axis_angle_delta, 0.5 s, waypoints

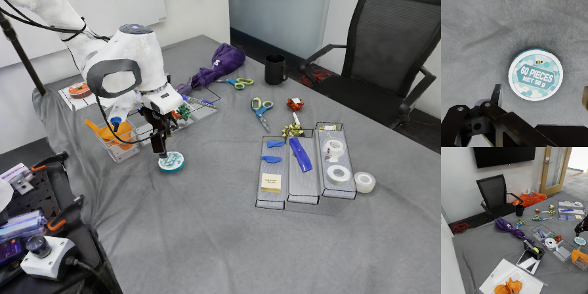R 465 -106 75, 0 1 -100, 59 81 1, 88. Camera 265 -723 632, 39 62 -68, 81 -58 -6

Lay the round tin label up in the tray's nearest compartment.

position: 0.2 -0.2 -6.0; rotation: -0.38 0.89 -0.26 0.3; gripper: 8.8
